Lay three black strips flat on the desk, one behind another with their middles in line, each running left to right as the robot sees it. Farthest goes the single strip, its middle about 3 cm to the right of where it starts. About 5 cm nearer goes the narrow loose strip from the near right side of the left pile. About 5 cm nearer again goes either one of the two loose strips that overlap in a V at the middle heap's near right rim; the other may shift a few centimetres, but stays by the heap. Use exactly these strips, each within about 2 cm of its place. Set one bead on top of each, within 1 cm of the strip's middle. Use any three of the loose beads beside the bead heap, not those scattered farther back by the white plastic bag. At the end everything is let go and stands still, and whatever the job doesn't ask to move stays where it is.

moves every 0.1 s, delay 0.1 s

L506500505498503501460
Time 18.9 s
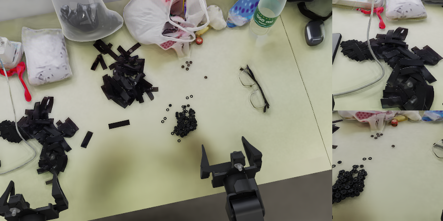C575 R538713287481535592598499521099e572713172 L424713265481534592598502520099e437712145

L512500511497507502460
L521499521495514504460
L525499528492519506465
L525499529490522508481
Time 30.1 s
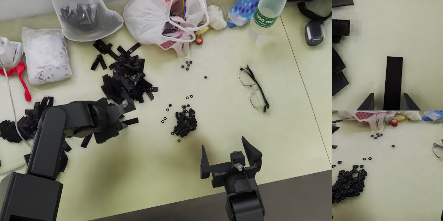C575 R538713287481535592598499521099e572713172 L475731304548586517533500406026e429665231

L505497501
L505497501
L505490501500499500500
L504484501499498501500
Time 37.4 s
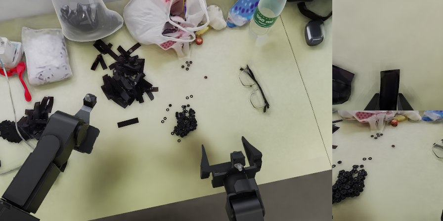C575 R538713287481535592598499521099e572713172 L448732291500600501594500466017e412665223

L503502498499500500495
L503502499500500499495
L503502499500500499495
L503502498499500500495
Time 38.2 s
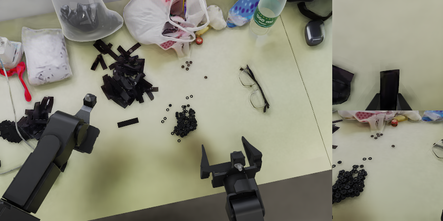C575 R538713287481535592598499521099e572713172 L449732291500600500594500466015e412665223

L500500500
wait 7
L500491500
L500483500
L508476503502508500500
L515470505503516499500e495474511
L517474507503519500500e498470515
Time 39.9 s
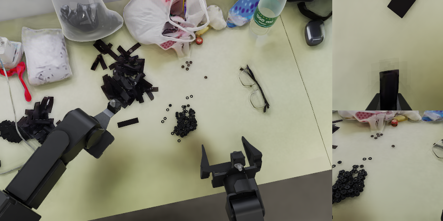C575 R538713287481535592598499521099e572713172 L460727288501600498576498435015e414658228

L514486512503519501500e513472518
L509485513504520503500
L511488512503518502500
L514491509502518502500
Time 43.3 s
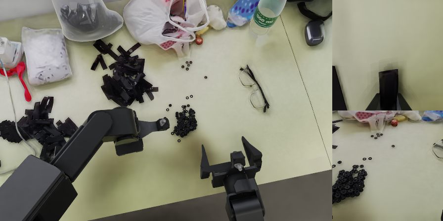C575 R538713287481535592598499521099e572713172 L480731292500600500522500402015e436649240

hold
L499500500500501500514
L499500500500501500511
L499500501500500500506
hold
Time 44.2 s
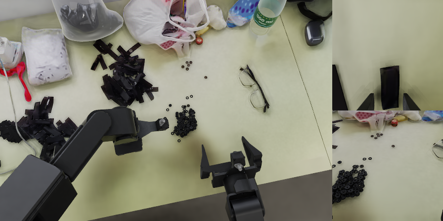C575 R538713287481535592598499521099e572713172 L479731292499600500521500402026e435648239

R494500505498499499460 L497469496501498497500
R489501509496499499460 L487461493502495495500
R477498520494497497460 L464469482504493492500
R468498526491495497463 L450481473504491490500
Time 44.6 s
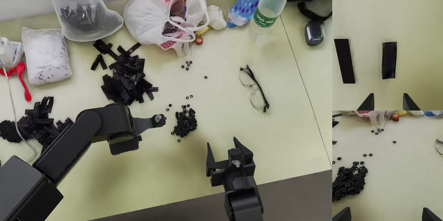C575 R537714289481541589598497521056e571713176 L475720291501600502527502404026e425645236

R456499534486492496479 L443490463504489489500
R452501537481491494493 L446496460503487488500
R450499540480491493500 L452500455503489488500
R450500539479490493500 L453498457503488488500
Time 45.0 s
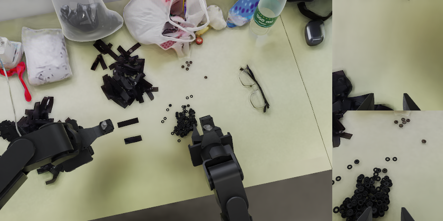C575 R523715301478563575595496532026e564710197 L451714282513598512546505411026e396644220

R451504537478490492500 L453495461503489489500
R452505537478490492500 L454496464503489490500
R453506533480491494500 L461498469502491492500e470502449
R457508530482493495500 L467499470501494494500e477502456
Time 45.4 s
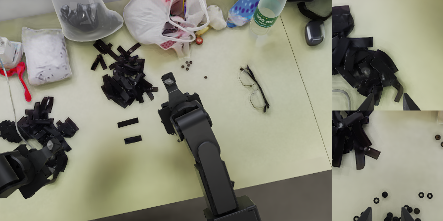C575 R506715315479583551589496545026e553699224 L431711271523595522561504421026e379644199

R467518520485494495500e481462543 L478500477501496495500
R475524514488495496500e487467533 L482500481500497496500
R490527506493498496500 L489500485499498497500
R496525500495500498500 L492501487499499498500
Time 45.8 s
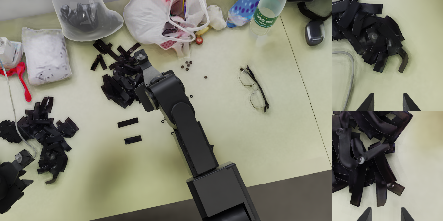C575 R494720324480592535586499551026e546686240 L421710265526593526566502425026e373643188

R495517496 L497502488
R494511497 L498503489
R493506498 L500503490
R494506498 L501503491
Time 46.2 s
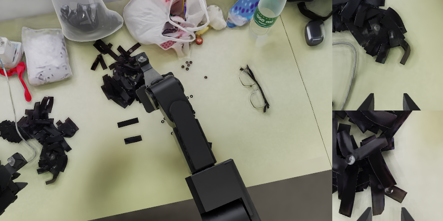C575 R495726324481593533586500551026e545685241 L418710263526593526567502425026e372642185

R494503498e502497503 L502503492
R494501498e502497503 L502503492
L502503492
R504498504 L501502494
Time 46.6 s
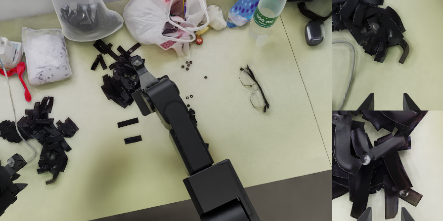C575 R492728322480593531585501552026e545685242 L418710262527593526567501425026e371642185

R504498504 L501501497
R503498503
R503498503
R502499501
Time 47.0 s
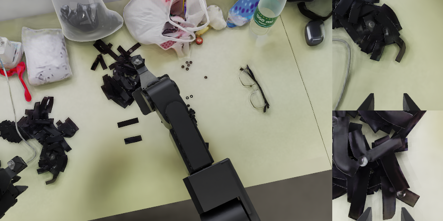C575 R492727323480593532585500552026e545684242 L419711261527593525567501425026e371642184

hold
hold
hold
R499503500501496500500
R498506500501493500500
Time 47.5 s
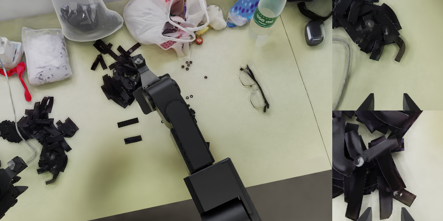C575 R492727323480593532585500553026e546684242 L419711261527593525567501425026e371642184

R501507499499496500500
R501507499
R499506500
R499505499
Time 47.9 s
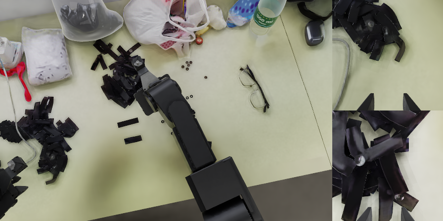C575 R493730324479592532583499556026e546684243 L419711261527593525567501425026e371642184

R498503499
R498501499
R498501499
R498500499
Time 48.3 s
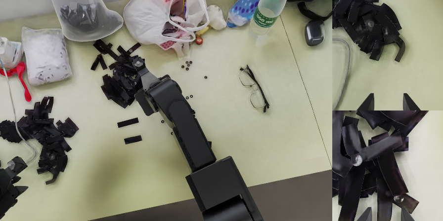C575 R493730324479593531583500556026e546684243 L419711261527593525567501425026e371642184

R498500499
R498500499
R498500499
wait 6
R499502500
hold
hold
hold
R500505499
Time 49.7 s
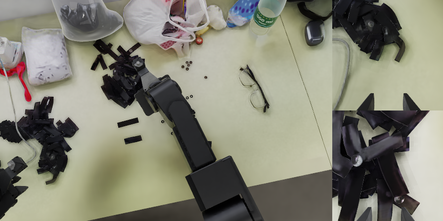C575 R493731324479593531582500557026e546683243 L419711261527593525567501425026e371642184

R500506500
R500506499
R501508497
R501508496
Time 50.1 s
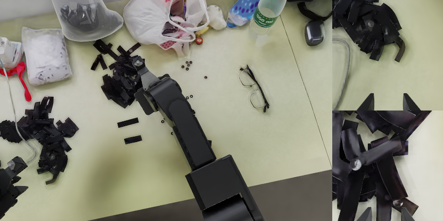C575 R492731324478592532582500557026e546683243 L419711261527593525567501425026e371642184

R500508496
R501507497
R501508496
R501508496499500499495
R501508496499500499495
R501507496499500499495
R502507496499500499495
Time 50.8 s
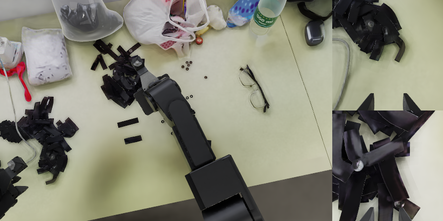C575 R492731324478592532582500557022e546683243 L419711261527593525567501425026e371642184

R502507497499500499495
R502506498499500500495
R503507497499501499495
R503508497499501499495
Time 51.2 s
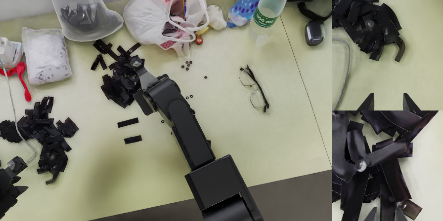C575 R492731324478592532582500558015e546683243 L419711261527593525567501425026e371642184

R503507497498501499495
R503507497499501499495
R504508497
R504507497
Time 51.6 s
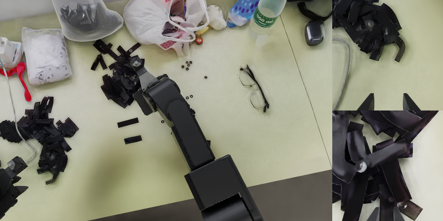C575 R491731324478592532582500558012e546683243 L419711261527593525567501425026e371642184

R503506498499500499508
R502505498
R503506498
R503507497
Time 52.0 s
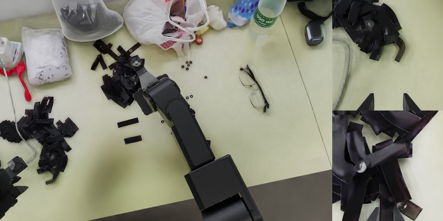C575 R491731324478592532582500558012e546683243 L419711261527593525567501425026e371642184

R500500500500500500500
hold
R501502499
R501502499
R501502499
R501502499
R502502499
R502502499
R501502499
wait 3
R503497497
R505494493
R508494488
R513497487
R513498492
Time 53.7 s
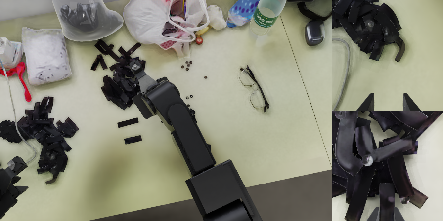C575 R492730321478593531581499559012e547686241 L419711261527593525567501425026e371642184

R511492495
R508485493
R508485492
R509487493e514505495
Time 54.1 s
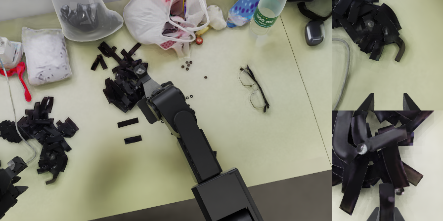C575 R495727317479593531581499558012e550689238 L419711261527593525567501425026e371642184

R507492497e512501499
R507496501
R502499499
hold
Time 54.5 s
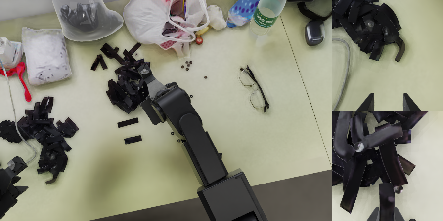C575 R497724317478592532582499557012e553690237 L419711261527593525567501425026e371642184

hold
hold
hold
R502501499
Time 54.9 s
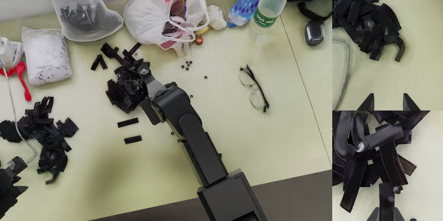C575 R497724316478592532582499558012e553690237 L419711261527593525567501425026e371642184

R502502500
hold
hold
hold
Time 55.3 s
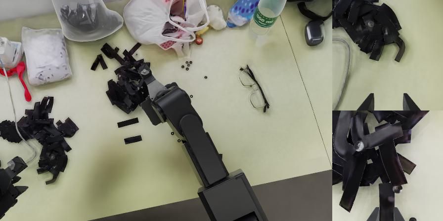C575 R497724316478592532582499558012e553690237 L419711261527593525567501425026e371642184

R500503501
R499504503
R498505504
R497505505
R496504505
R495501507
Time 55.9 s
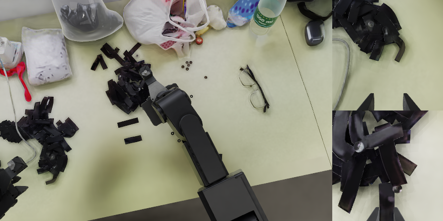C575 R497727316478592532582500557012e553690237 L419711261527593525567501425026e371642184

R493498508
R492496509
R492495507
R492495504e498493507
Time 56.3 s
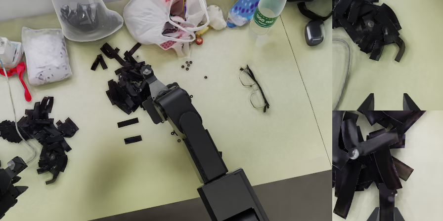C575 R498729318479592532583500557012e553689238 L419711261527593525567501425026e371642184

R491494503
R494493504
R498493506
R499493505
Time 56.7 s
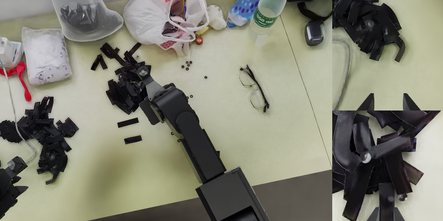C575 R496730318478592531582500558012e553688239 L419711261527593525567501425026e371642184

R498494504
R498496502
R498497501
R498498501
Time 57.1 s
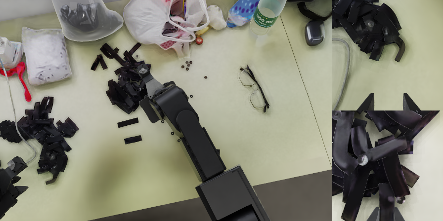C575 R496728319478592532582500558012e553687239 L419711261527593525567501425026e371642184

hold
hold
hold
hold
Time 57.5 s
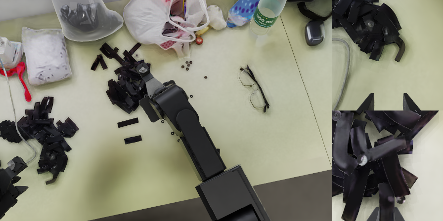C575 R496728319478592532582500558012e553687240 L419711261527593525567501425026e371642184

hold
R498503501
R496505503
R494505505
R491504505
R491503502
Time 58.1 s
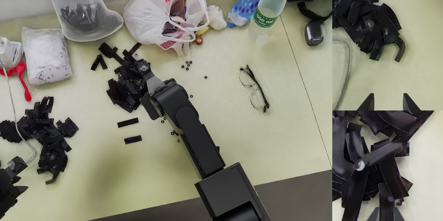C575 R496729321478592533582499557012e552686241 L419711261527593525567501425026e371642184

R492503501
R491503501
R491502502
R490501502
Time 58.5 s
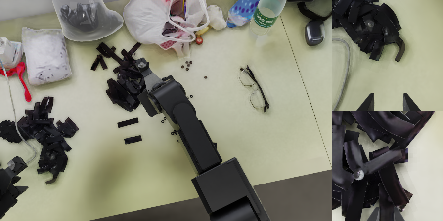C575 R494730323478592533583499556012e550684243 L419711261527593525567501425026e371642184

R491503502
R491502501
R493502498
R494503496
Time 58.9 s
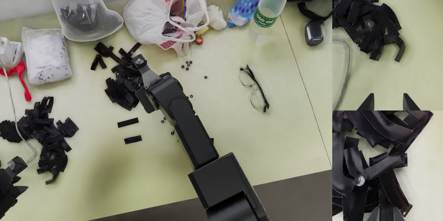C575 R493729325478592533583499556012e548681245 L419711261527593525567501425026e371642184

R495503496
R495503496
R495503496
R495502496
R496503497
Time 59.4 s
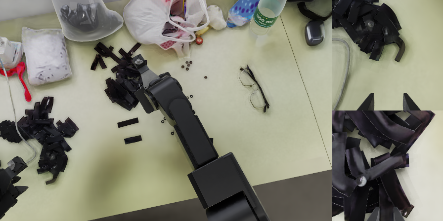C575 R493729325478592533582499557012e548681245 L419711261527593525567501425026e371642184

R497503498
R499502498
R500502498
hold
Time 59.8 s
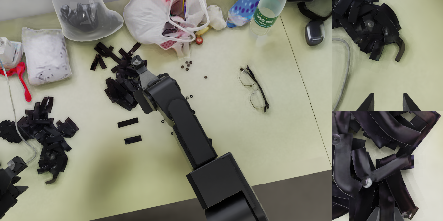C575 R492730325478592533582499557012e547681245 L419711261527593525567501425026e371642184

hold
R498500501
R496500501
R495501501
R494502501
R494502501
R494502500
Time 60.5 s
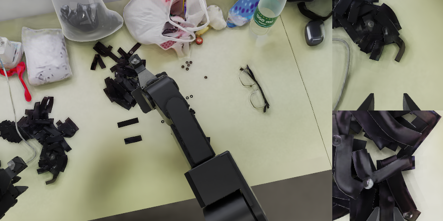C575 R490730325478592533582499557012e546680246 L419711261527593525567501425026e371642184

R496502499
R497502499
R498502499
R498502499
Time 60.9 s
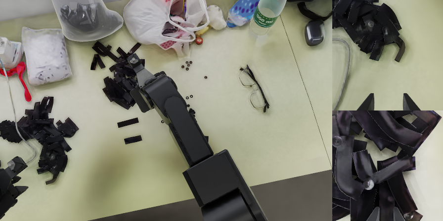C575 R490730326478592532582499557012e546680246 L419711261527593525567501425026e371642184

R498502498
R498502498
R498501499
R498501499
R498501499
R500499499
R501498499
R502496498
R504496497
R506497497
R509501495
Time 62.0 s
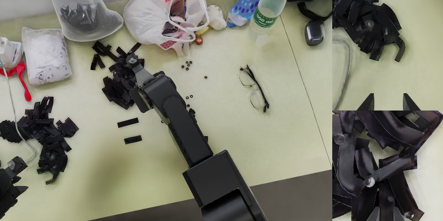C575 R489728325478592532581499558012e546680246 L419711261527593525567501425026e371642184

R510501498
R510500502
R511499504
R511499504
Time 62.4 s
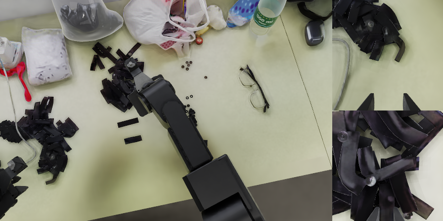C575 R488729323478592531581500559012e546682244 L419711261527593525567501425026e371642184

R511499504
R511499504
R510500503
R506501501
R502501500
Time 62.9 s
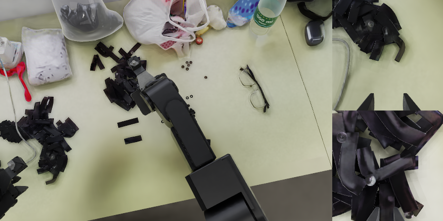C575 R491728324478592532581499558012e547682244 L419711261527593525567501425026e371642184

hold
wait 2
R501501500497500498500
R501501500495500497500
R499500501494500496500
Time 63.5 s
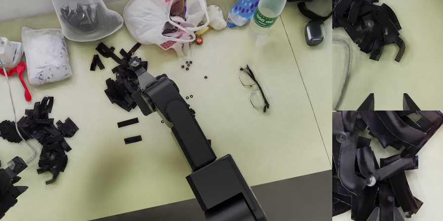C575 R492729323479593530582499558012e547681245 L419711261527593525567501425026e371642184

R497498503494500496500
R494499502495500496500
R493499501495499496500
R494499499497499498500
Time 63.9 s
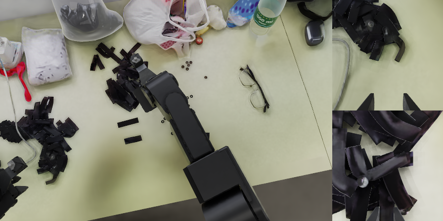C575 R493730324485596523582499557012e546678247 L419711261527593525567501425026e371642184

R494500499
R495500497
R496499496
R497499495
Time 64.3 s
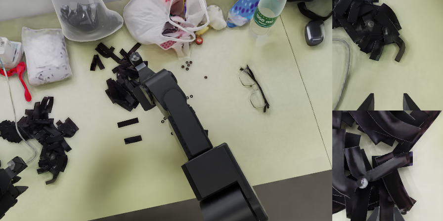C575 R493729324486597522582500557012e545676248 L419711261527593525567501425026e371642184

R498502493e505503499
R500503493e507503499
R506502496501498497500
R504502497
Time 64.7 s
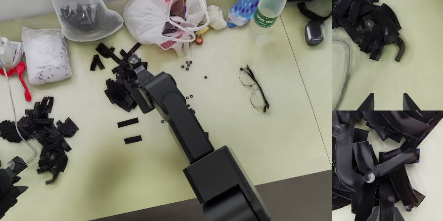C575 R492729322484596521582501557012e546677248 L419711261527593525567501425026e371642184

R501502498
hold
hold
R500502499
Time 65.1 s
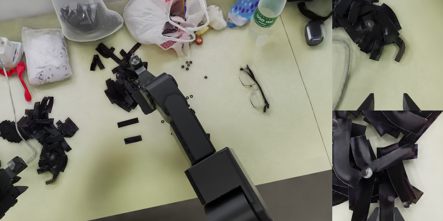C575 R493729321485596521582500557012e547678247 L419711261527593525567501425026e371642184

R500502499
hold
hold
hold
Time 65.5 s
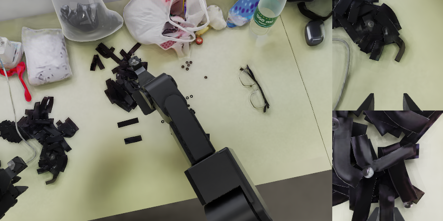C575 R493729321485597521582500558012e547678247 L419711261527593525567501425026e371642184

R501500499
R502499498
R503499496
R504499495
R505499495
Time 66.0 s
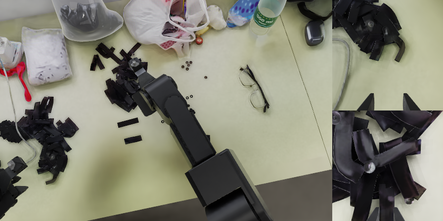C575 R493729320485597521582500558012e548679247 L419711261527593525567501425026e371642184

R506499494
R505499496
R503499499
R501499500
